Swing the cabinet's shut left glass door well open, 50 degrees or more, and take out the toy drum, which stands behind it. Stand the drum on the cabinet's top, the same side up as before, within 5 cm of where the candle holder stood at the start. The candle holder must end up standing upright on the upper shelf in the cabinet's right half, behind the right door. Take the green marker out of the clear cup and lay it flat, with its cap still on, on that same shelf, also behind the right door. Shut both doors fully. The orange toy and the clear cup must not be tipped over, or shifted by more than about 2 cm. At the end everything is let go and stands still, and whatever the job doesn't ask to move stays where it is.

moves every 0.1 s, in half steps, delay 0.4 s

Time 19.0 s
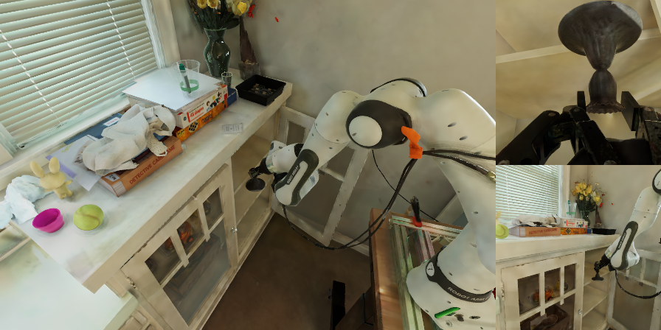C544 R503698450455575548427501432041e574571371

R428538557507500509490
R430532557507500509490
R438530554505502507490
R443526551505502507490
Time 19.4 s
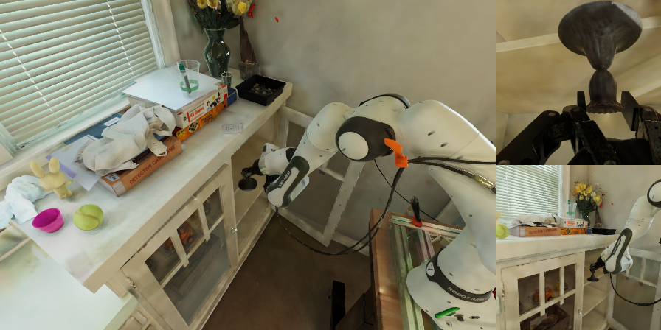C544 R493703456452571551428501430041e571583373

R454524542503502506490
R463526535503502506490
R472530529
R477530525
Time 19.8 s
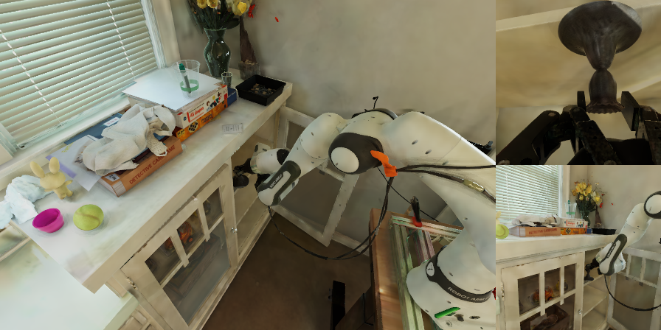C544 R484706462449568552429501430041e570593374

R481530522
R481528522501502504490
R485524518
R490526515
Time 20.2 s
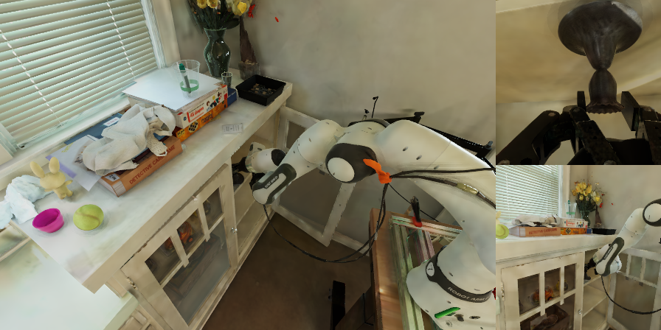C544 R479707466448566553429501429041e570601374

R494530511
R497528510
R499522508498502502523
R501518508498504502523
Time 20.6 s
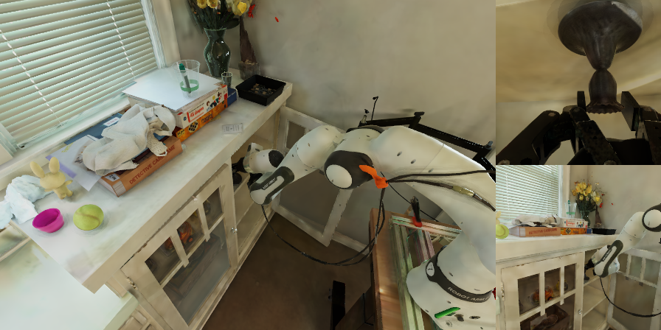C544 R476709468447565554430501429041e570606373

R501514506498504502523
R503516506498504502516
R506520503496504501507
R508522503
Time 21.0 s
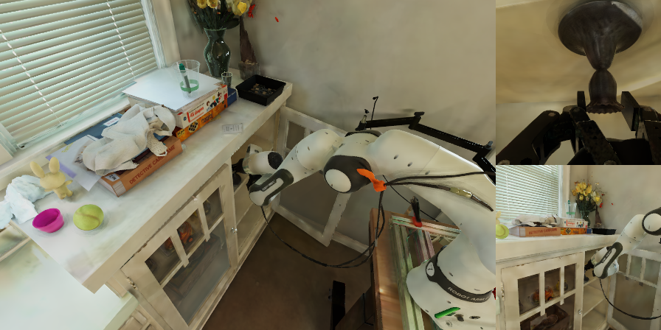C544 R476711469446565554430501429044e570609373

R506516503
R503508504
R501500504
hold
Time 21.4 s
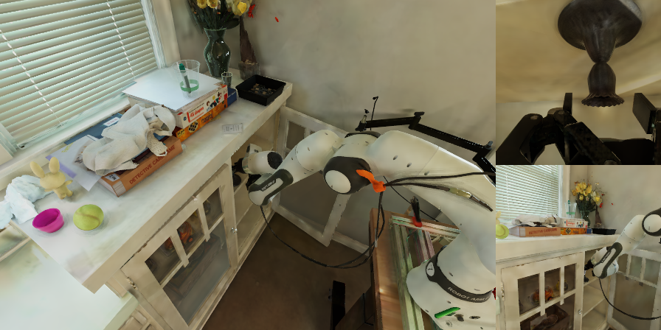C544 R475711469446565554429501429064e570610373

hold
hold
hold
hold
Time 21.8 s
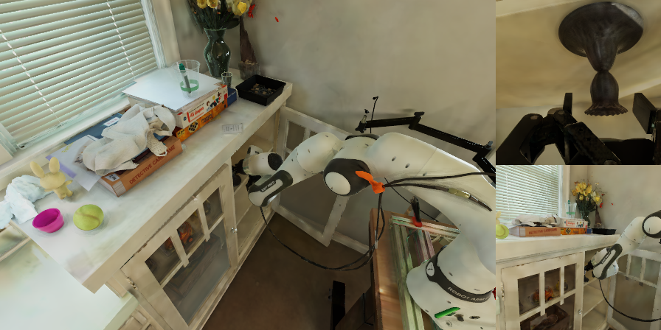C544 R476713469447565554428499431064e571612373

hold
hold
hold
hold
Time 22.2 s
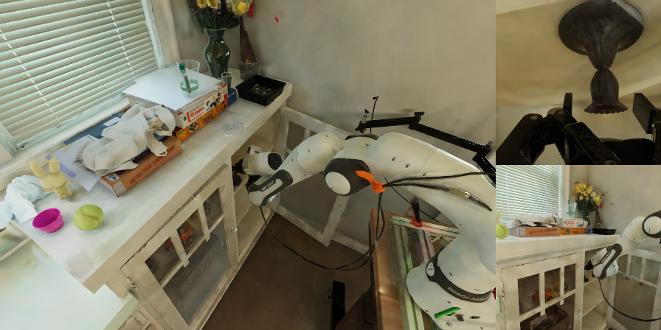C544 R475713470447565554428499430064e571612373

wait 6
R509496491
R516490482
R533476466498500498500
R547462452499500496500
R558452439497500496500
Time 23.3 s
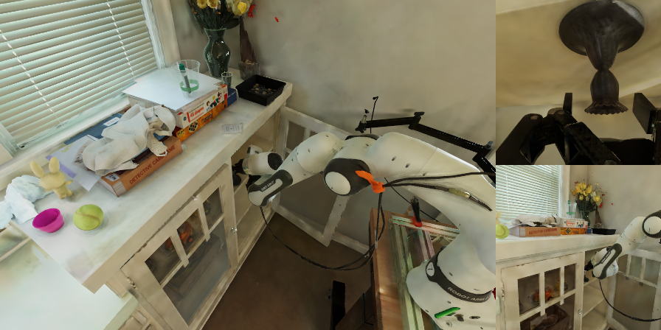C544 R476713470447565554428500430064e571612373

R568444430495500493500
R558450441495500493500
R567440434495500493500
R576428429495500493500
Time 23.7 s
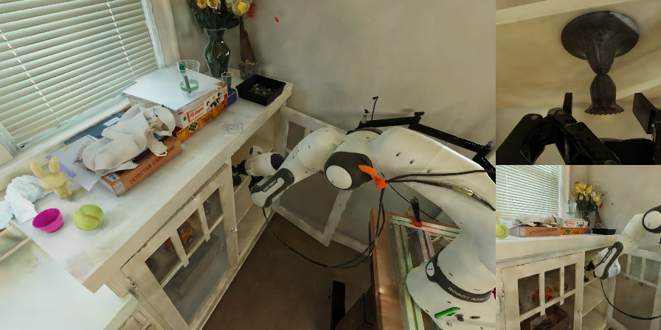C544 R479712466447566554428500430064e570605374

R587412421493500491500
R596396414491502489500
R594374414491500489500
R571398435493502493500
